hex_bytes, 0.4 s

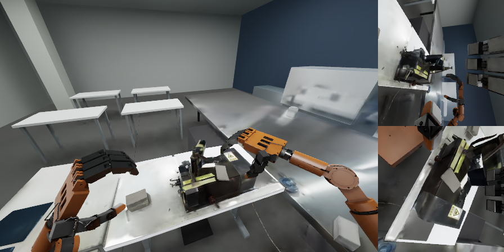R 251 456 452, -1 100 -10, -16 -10 -98, 114, tips -129 -30 147, -226 -162 112, -203 -195 108, -175 -220 96. L -243 410 291, 61 71 36, 1 -46 89, 87, tips -134 49 137, -179 147 125, -154 176 125, -127 200 113. Base. Head 0 26. Camera 762, -1 46 89, 100 2 0

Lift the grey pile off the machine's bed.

8008008008008008000008008008008008008008008008008008008008008008008008008004928008008008008008008008008008008008008EF8317C9800800
